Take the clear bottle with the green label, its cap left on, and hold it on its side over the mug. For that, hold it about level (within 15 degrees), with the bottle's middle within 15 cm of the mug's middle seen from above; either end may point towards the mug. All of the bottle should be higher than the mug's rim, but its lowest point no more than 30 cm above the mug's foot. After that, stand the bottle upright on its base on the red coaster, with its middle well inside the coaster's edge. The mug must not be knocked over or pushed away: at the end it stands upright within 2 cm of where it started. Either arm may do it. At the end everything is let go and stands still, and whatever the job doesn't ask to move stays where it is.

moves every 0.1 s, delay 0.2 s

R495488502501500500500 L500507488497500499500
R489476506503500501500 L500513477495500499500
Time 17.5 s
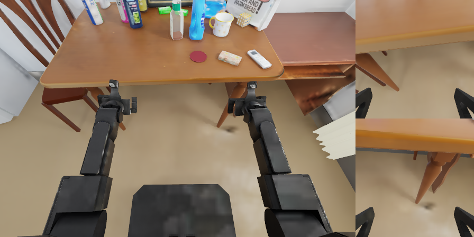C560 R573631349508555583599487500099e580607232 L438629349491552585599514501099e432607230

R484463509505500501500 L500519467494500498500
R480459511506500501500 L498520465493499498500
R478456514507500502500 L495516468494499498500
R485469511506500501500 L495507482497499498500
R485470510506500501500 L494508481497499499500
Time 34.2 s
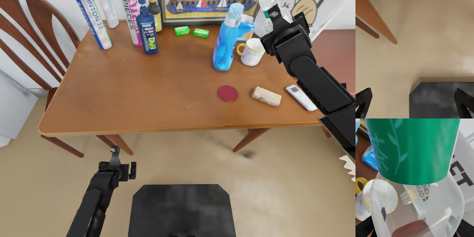C560 R592573380527519595567426496070e617571267 L439671283499588548600502498099e431603186

R531503515496501487490
R531504518495500483490
R527501513496502489490
R529502513496502489490
R527504516495499484490
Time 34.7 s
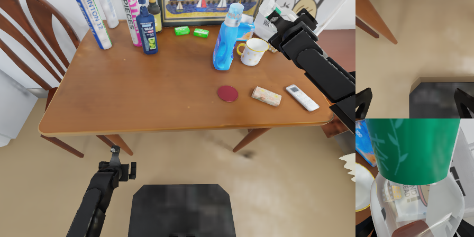C560 R604575388530518594546411502070e620563271 L439671283499588548600502498099e431603186

R524503513496501488490
R525502511497501490490
R521503512496499489490
R524503513496501489490
R517500508498501493490
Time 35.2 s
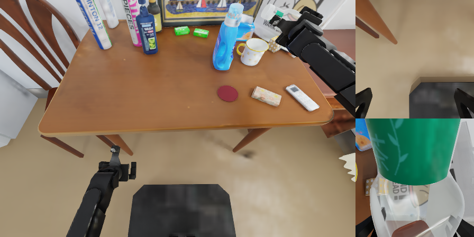C560 R612577394531518593528404509070e620558275 L439671283499588548600502498099e431603186

R512502507498501494490
R508502507498499493490
R509501508498500494490
R507500507498500495490
R505501507498499496490
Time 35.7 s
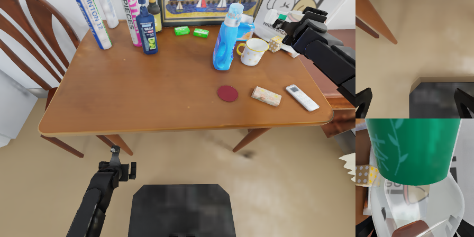C560 R620578398534517593515402513070e619554278 L439671283499588548600502498099e431603186

R505501507499499496490
R506500506499500495490
R504501505498500496490
R501499504
R500498503
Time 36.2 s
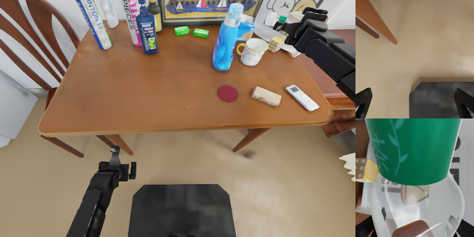C560 R623579400534518592507402516070e618552281 L439671283499588548600502498099e431603186

R498499502
R498499502
R498498502
R498498502
R499498501
hold
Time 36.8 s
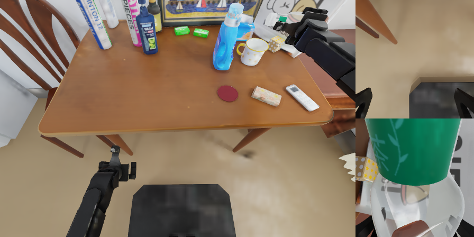C560 R623579401534518592506402517070e617552281 L439671283499588548600502498099e431603186

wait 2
R494499497502501505490
R489498493504501509490
R478499488506500515490
R471503483506500518490
R469504481506499519490
